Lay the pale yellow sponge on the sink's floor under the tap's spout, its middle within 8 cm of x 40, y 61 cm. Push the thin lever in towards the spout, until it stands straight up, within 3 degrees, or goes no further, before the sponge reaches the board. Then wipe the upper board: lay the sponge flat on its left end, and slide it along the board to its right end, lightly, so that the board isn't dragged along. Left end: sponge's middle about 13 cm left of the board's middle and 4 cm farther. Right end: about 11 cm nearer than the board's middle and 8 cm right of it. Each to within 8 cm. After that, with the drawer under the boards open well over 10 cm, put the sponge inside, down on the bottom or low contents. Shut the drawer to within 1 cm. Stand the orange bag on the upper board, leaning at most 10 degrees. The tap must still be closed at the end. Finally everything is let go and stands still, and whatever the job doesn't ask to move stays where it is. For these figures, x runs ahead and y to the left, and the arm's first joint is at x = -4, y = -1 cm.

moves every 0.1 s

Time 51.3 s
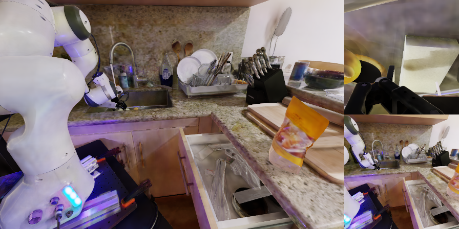C528 R398632496510590542402500522088e399497389

R500520512
R500513509
R499507506
R499503503
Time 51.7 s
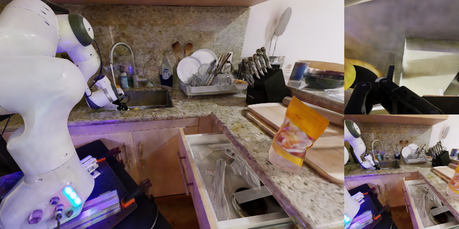C528 R399636498510590542402500522088e400502391

R499501502
R499501501498500501460
R499501500498500501460
R500501499498500500460
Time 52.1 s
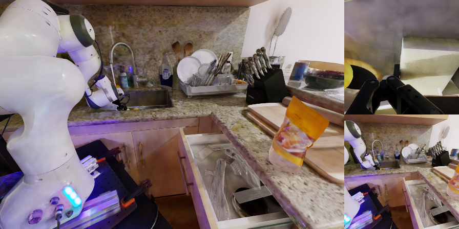C528 R398636499509590542403499523074e400502391

R501501499499499499460
R501501499499499499460
R501501498499499499460
R501501499499499499460
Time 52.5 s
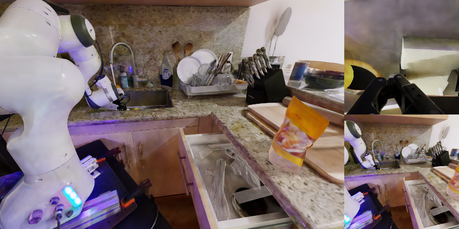C528 R398636499509591541403499523061e401502391

R500501499499499499460
hold
hold
hold
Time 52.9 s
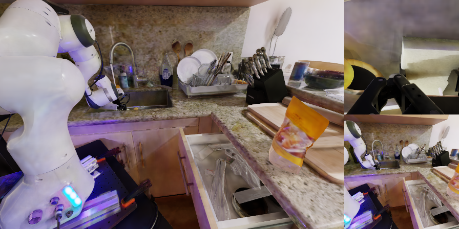C528 R398636498509591541403500522061e401502391

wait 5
R502489495
R503478490
R506456480
R509436470
R513417459
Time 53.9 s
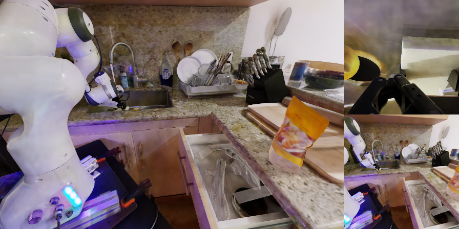C528 R399628497509591542403499522061e402495388

R516406450
R525405441499501500490
R533409435498502499490
R547420433498504499490
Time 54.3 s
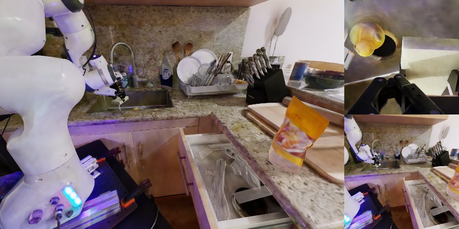C528 R405603489509590542403499524061e406474376

R558429433498505499490
R570444437498507500490
R577455441499508500490
R582465445499509501490
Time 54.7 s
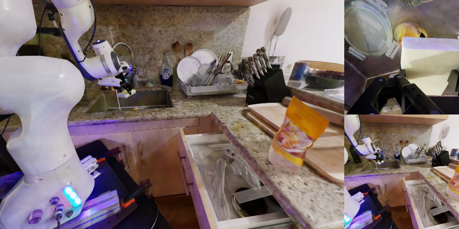C528 R422588477513590541404500530060e413460362

R582470449499509501490
R581473451499509501490
R579473454500510501490
R576473455500510502490
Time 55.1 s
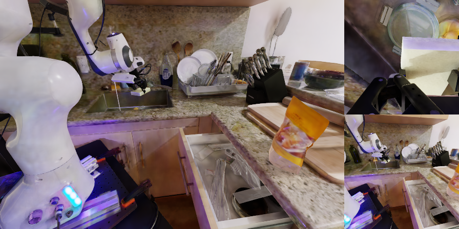C528 R452580464518591538408501539060e422454351

R574473456500510502490
R575473457500510502490
R574474458501510502490
R575475459501511502490
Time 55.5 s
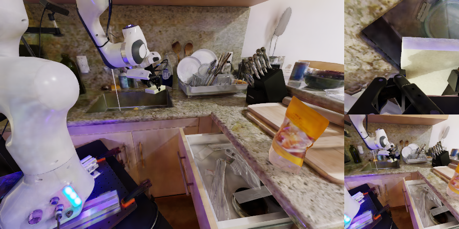C528 R477574453521591536413501549060e427451344

R575477460501511502490
R576480461501512501490
R577481463501513501490
R579484465501514501490
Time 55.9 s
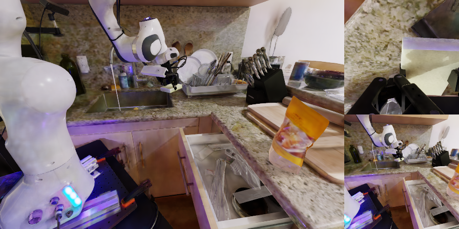C528 R501568441526591534419501559060e431450339

R581485467501515501490
R582489469501516501490
R584493471500517501490
R586498473500518501490
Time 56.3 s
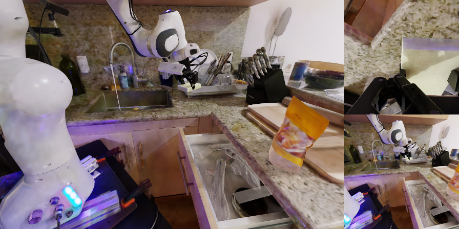C528 R522564431529591530428500569060e434450338

R588501474500519501490
R590504475500520500490
R591505475500520500490
R592505475500520500490
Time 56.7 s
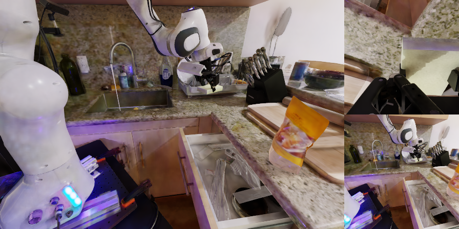C528 R550564420534591523443500582060e443455345

R592505476500521500490
R593504476500522500490
R594504476501522500490
R593506481501522500490
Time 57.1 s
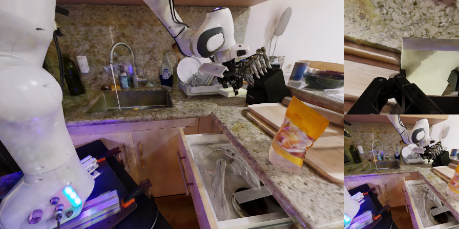C528 R575565409537591516459500591060e454463351

R593509485501521499490
R589515496501517499490
R586520506501514499490
R578525517501510499490
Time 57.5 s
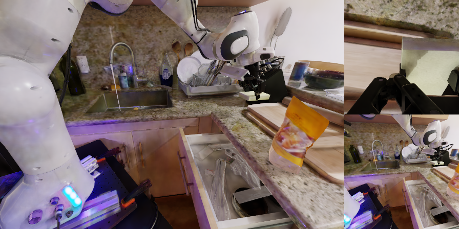C528 R598569404539592510473501596060e467476356

R572527524501507498490
R557523525502505498490
R545517523502504498490
R531508517502504498490
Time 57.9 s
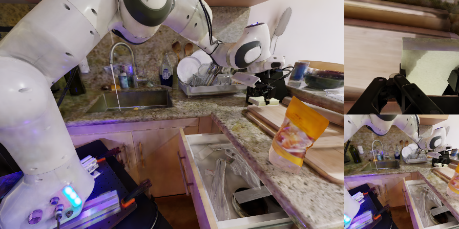C528 R612577408539592509475502597060e478493359

R520500513502503498490
R512495509502503499490
R507494507503503499490
R505494505503504499490
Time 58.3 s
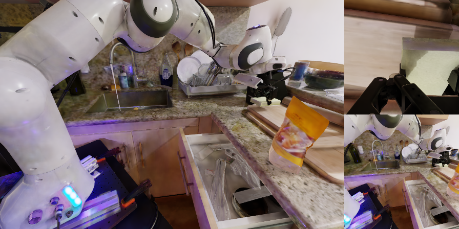C528 R615577410540591509475501597060e481498359

R504495503502504499490
R504497502502503500490
R503499501
R502500500
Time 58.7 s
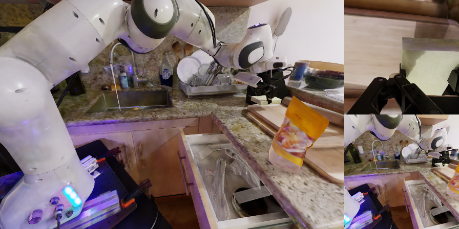C528 R616576411540591510477499597060e481499359

hold
hold
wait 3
R503505500
R507511501499500499490
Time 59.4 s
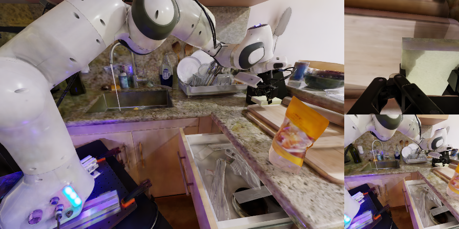C528 R616577411540591510478499597060e482499359

R511517502
R514522503
R513523503
R512521503
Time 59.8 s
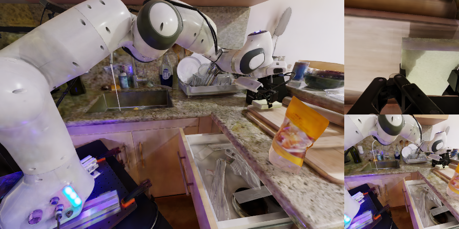C528 R619583411540591509478500597060e484506359

R509517503
R506513503
R504506503
R502502503
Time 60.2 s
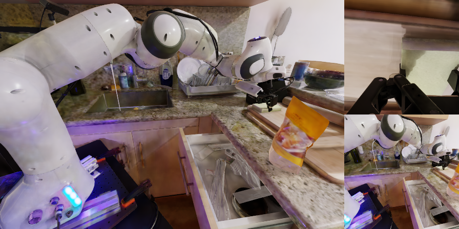C528 R620587411541591508478501597060e485511359

R502500502
hold
hold
hold
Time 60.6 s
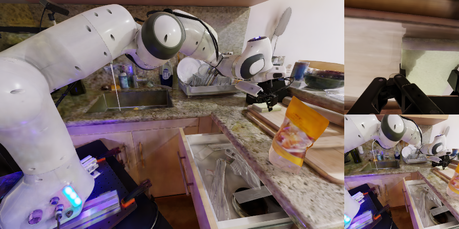C528 R621587412541591509478501597060e486511359

hold
hold
hold
hold
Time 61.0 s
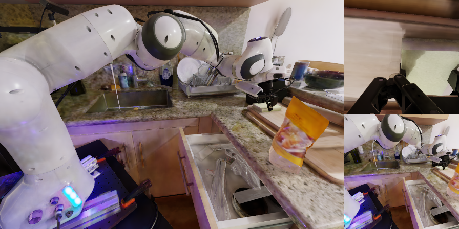C528 R621587412541591509478500598060e486511358

hold
R501502495500502500490
R501503490500504500490
R504503476499510500490
R506503462499515500490
R507503451498520500490
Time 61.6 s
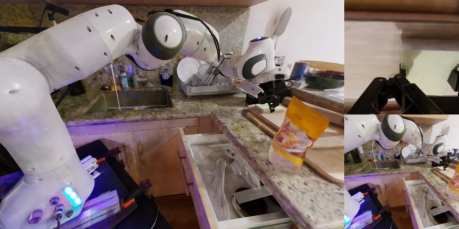C528 R623587407542591507487499599060e486511358

R506504444498522500490
R504504441498523500490
R502503440498523501490
R500503440498523501490
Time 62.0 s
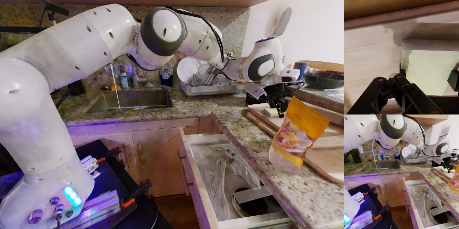C528 R626587395543590499505498600060e487510357

R499503439498523501490
R497504439498523502490
R496504439498523502490
R496504439498523503490
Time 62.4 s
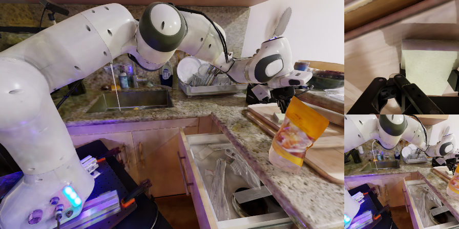C528 R628587379542590489529498596060e487509355

R496504439498524503490
R496504447498520503490
R497504455498517502490
R497504469498511501490
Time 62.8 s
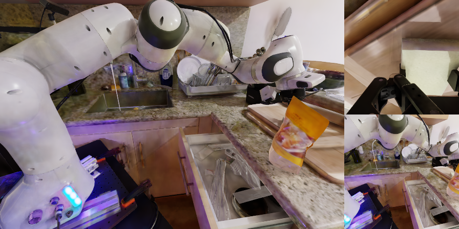C528 R629587367538591482546498589060e488509353

R496505479498507501490
R496504486498504501490
R496503489498503501490
R496503489498502501490
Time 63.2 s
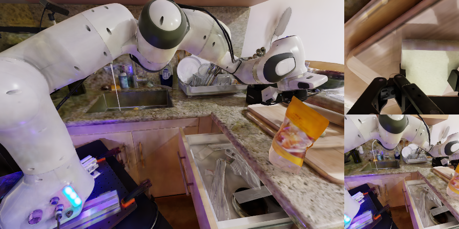C528 R629587365538591481549498587060e489509353

R496503489498502501490
R496503490
R496503492
R496503495
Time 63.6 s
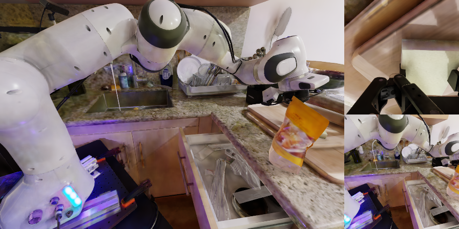C528 R628587363537591479550500587060e489509353

R496503497
R497503499
R497503499
R497503499
R497503499
R497503500
R497503500
R498503500
R498503500
R498503500
R498503500
R493494507
R489486515
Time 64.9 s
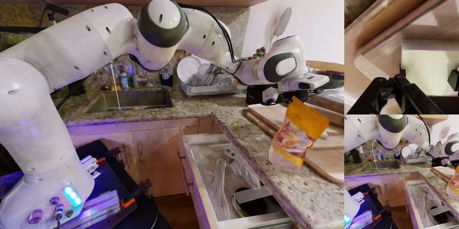C528 R628587362537590478550500586060e488508354

R477473526
R467460536500497501490
R447457535501493501490
R431459529501489502490
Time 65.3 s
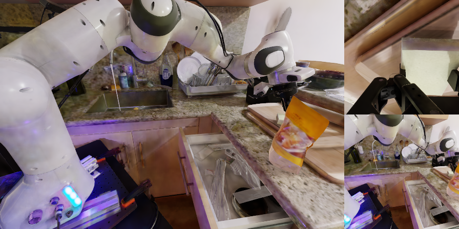C528 R620582371537590478548502588060e481500359

R415469515502484503490
R403480505503479504490
R393491496503477505490
R383504486502477507490
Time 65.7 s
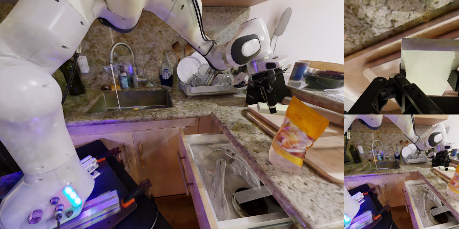C528 R601573379541590485533501594060e465479361

R376514479501477509490
R375517478502476509490
R381512484503476507490
R392500494505475504490
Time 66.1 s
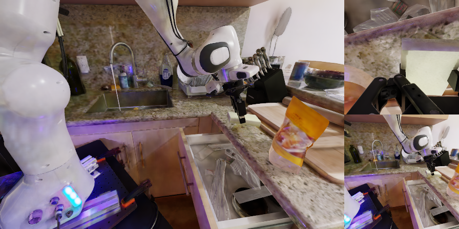C528 R567582373534593489514506599060e450462353

R405502499506476502490
R416509501507478501490
R436524498507482500490
R454535496506485499490
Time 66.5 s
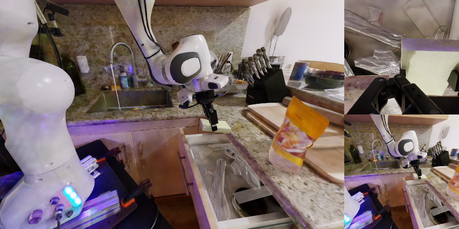C528 R539591372530595498496504600060e442454343

R477543495505489498490
R495548496504493497490
R511549496503496496490
R520550497502498495490
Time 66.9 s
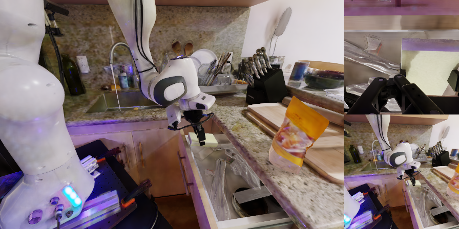C528 R530607369528596502489501599060e449457345

R524544501501498495490
R527539505502498495490
R530530509502498495490
R530526510502499495490
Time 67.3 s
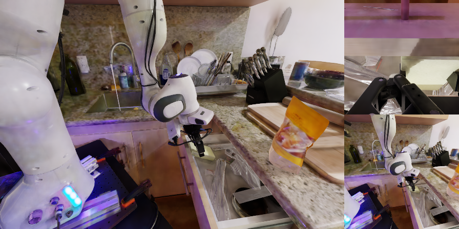C528 R530619367529596502489501599060e459465350

R528524510502499496490
R525524509501499496490
R521522507
R518520506
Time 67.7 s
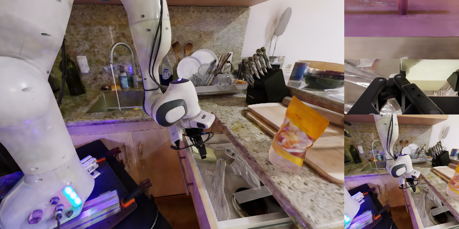C528 R532623368530595503489501599060e463469351

R518514506500499498528
R519509506501499498528
R519504506502500497528
R521500507502500497521
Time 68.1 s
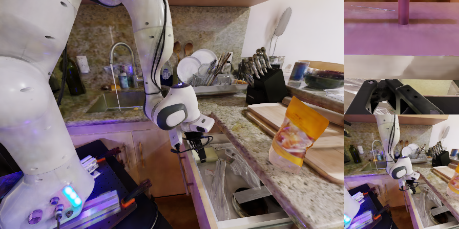C528 R533627368529596502489501599082e465471353

R521496507502499496511
R515494505501499497500
R508495504
R502497502
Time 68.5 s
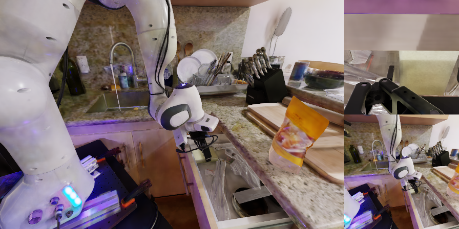C528 R538626369532595503488501599088e466473353

R498498501
R497499499
R497499499
R497499499
R497499499
R497499499
R497499499
R498499499
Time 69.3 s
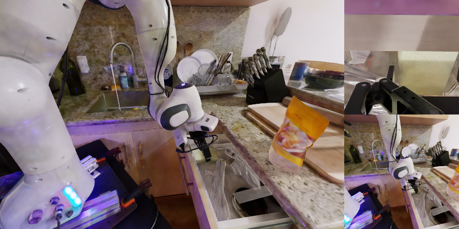C528 R537626369532595503488501599088e466473353

R499498499
hold
R500498499
R500498499
R500498499
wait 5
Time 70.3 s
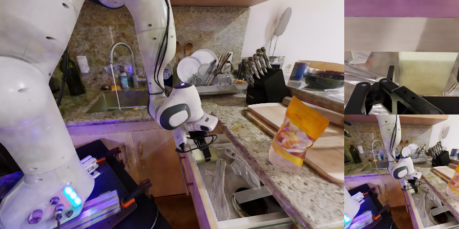C528 R537626369532595503488501599088e466472353

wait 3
R498490500
R497478500500500502500
R493459500500500503500
R489443499500500505500
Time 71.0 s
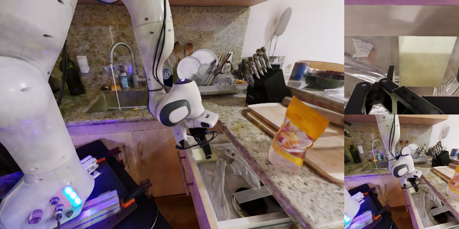C528 R537620369532595503488501599088e462468351

R481432496499500506500
R472428494499500508500
R454438488499499509460
R438451483500499511460
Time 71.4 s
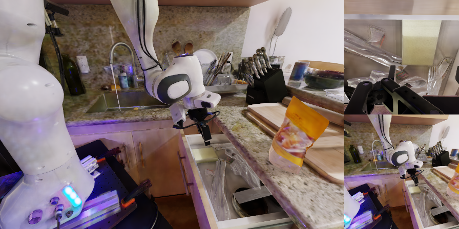C528 R532601367527596501488502599080e446455341

R423471474500500512460
R414484469500501512469
R413495467500501511480
R416500468501501510490
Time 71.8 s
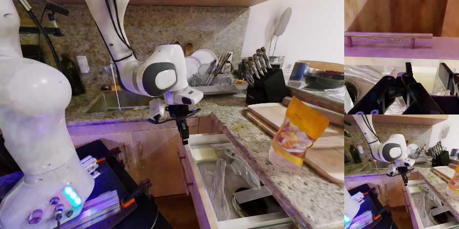C528 R507598360515599500486502599044e436448323

R434513472501502508500
R451525475501502505500
R475539480500502503500
R492550485
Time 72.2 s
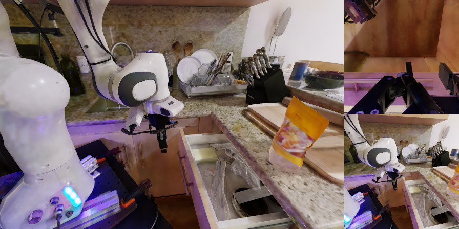C528 R490603355508600503487498599044e432447314

R506558486497501499500e557526583
R513568486496500498500e575538585
R512569486496499499500e580542574
R508565490497499501500e579544560
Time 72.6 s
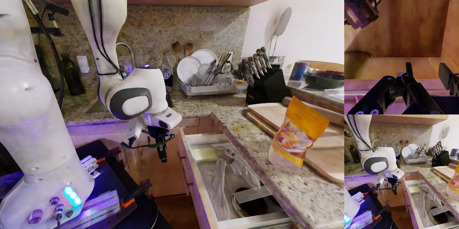C528 R490612352510599502488499599044e441450329

R507550496
R509533502
R517518507
R524509509501500499500
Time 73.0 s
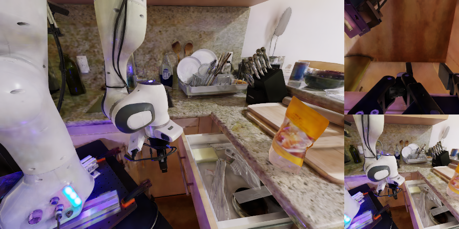C528 R490623350508600500487501599044e454457339

R529505510
R531505508501501498500
R531507507
R531508506
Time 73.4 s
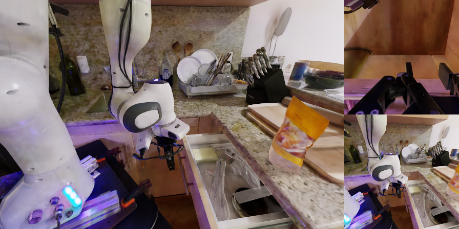C528 R498622351512599501488500599044e455458338

R536508507500500498500
R542508507500500496500
R553508509500499492500
R565506510501499488500
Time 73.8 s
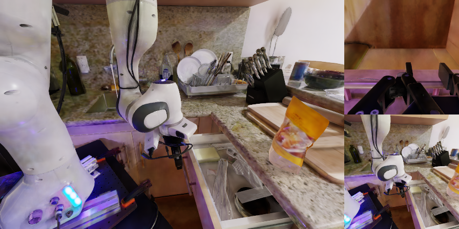C528 R507622353516599502489500599044e458460339

R578505513502499484500
R586504514503499482500
R589503514503500481500e531533521
R589502514503500481500e532535520
